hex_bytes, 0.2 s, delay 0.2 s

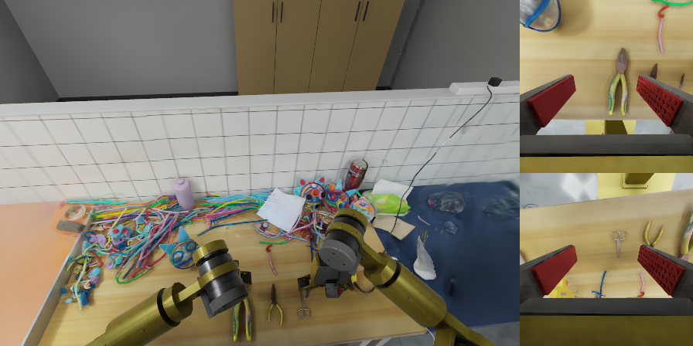R 185 752 298, 1 100 0, -100 1 -1, 81. L -96 743 320, -3 97 25, 99 0 11, 81. Base. Camera 883, 0 67 74, 100 -1 0

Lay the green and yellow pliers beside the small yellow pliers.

done
